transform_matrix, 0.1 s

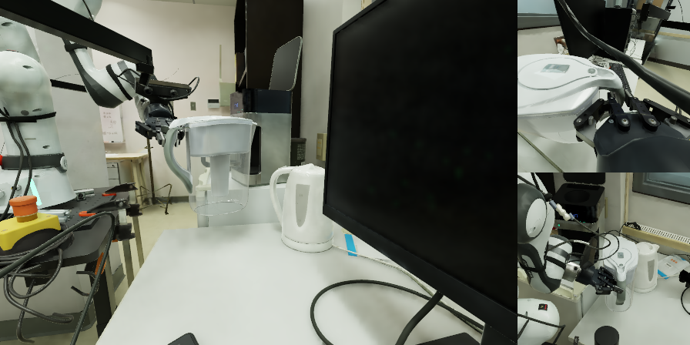R 353 -203 188, 20 -89 -42, -97 -24 6, 27. Camera 364 -817 221, 34 92 -19, 94 -34 0
matrix: 0.159 -0.968 0.196 0.353 -0.394 -0.244 -0.886 -0.203 0.905 0.063 -0.420 0.188; gripper: 0.027

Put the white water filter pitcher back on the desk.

matrix: 0.178 -0.907 0.382 0.376 -0.380 -0.422 -0.823 -0.233 0.908 0.001 -0.420 0.169; gripper: 0.000
